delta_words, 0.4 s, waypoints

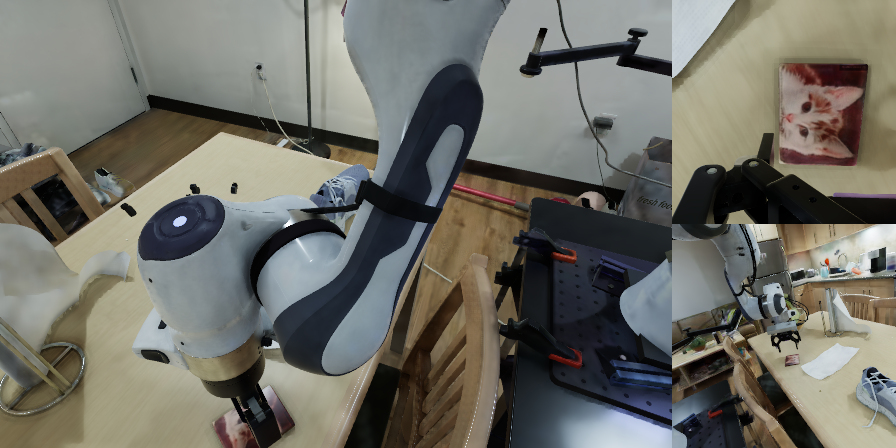R -119 542 229, 2 100 1, 59 0 -81, 88. Camera 606, 0 66 75, 100 0 0

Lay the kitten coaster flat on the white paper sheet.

R down 44 away 4 tipnear 1 tipleft 1 close 1
